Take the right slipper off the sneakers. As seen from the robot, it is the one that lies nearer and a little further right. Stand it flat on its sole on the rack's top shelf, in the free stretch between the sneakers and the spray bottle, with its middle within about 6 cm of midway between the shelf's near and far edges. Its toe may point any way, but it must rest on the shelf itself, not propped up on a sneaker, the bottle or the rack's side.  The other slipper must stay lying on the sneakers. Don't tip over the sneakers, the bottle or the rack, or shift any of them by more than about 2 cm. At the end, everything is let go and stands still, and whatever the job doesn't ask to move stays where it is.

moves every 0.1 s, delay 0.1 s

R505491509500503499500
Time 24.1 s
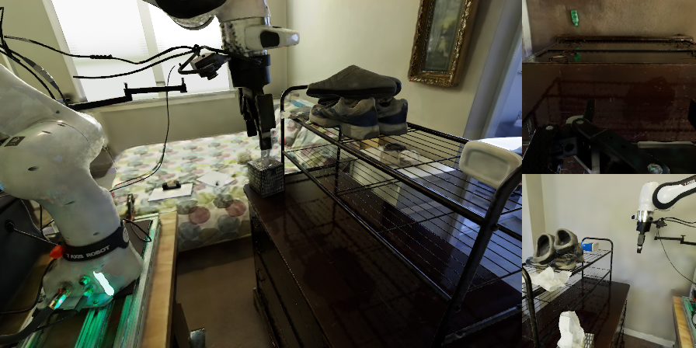C527 R494549375504600500469501595088e374462358

R510482518500506498500
R519467531500511496500
R525456543500515495500
R529450550500518495500
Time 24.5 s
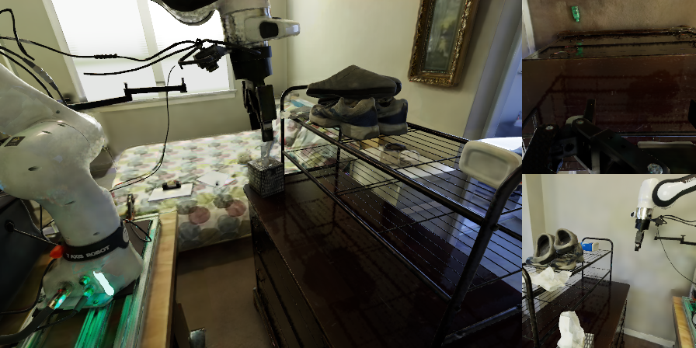C527 R497544379508600499475503597088e375462359

R530449553500521496500
R531451555500523496500
R532454555501525496500
R530461549501524496500
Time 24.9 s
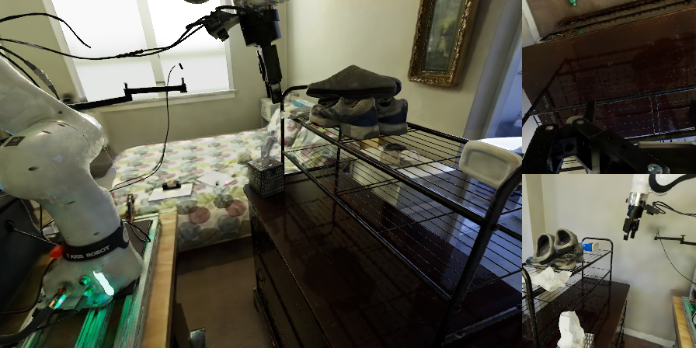C527 R506529394517599496496504600088e379460362

R529467543500522497500
R527473535499520498500
R527475532498519497500
R528476532498519497500
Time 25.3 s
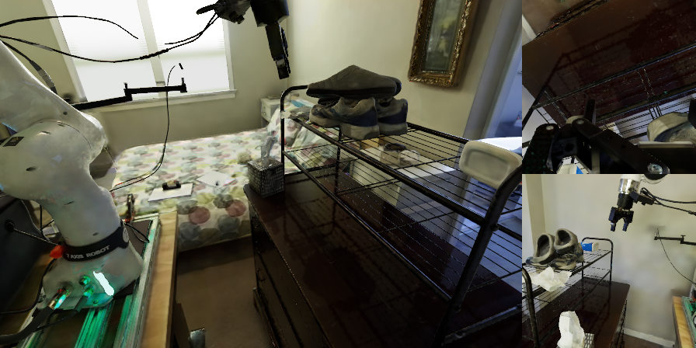C527 R513520408521598495517502599088e387458367

R527478532498518497500
R527479533497518497500
R528481535497518497500
R529481536498519496500
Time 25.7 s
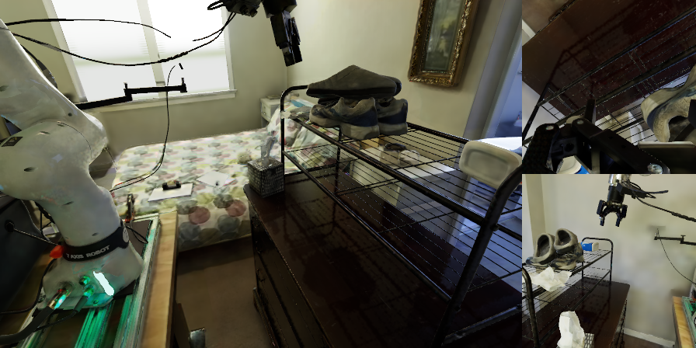C527 R520515419525596490533501594088e396458370

R530484538498518496500
R531486539498518497500
R532487540499517497500
R525490529499513498500
